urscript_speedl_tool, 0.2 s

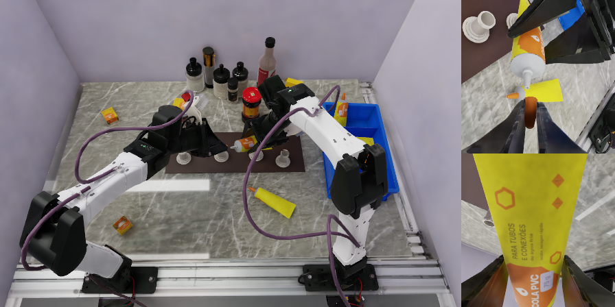R 58 795 530, -28 95 13, 39 24 -89, 41. L -23 745 491, 78 40 48, 62 -62 -49, 11. Camera 957, 0 85 53, 100 0 0

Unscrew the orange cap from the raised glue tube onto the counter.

speedl(in_tool([0.000, 0.000, 0.000, 0.00, 0.00, 0.00]), a=5) # right
rq_move(255) # right
speedl(in_tool([-0.002, 0.001, -0.002, 0.00, 0.00, 0.00]), a=5) # left
rq_move(255) # left
